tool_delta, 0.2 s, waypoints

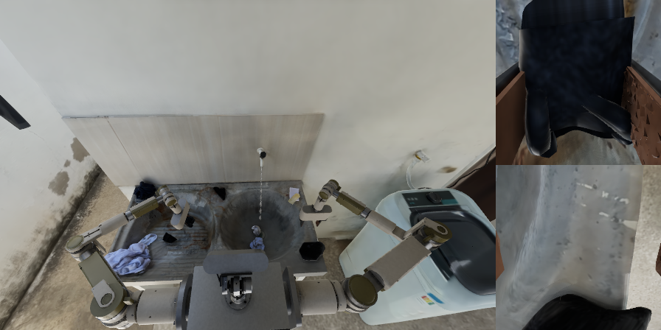R 363 1063 523, 0 100 0, 100 0 3, 84. L -356 1115 564, 0 99 17, 15 -17 97, 43. Camera 1163, 1 74 68, 100 -1 0

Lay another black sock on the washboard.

R500500500500500500500 L515469518502501487457
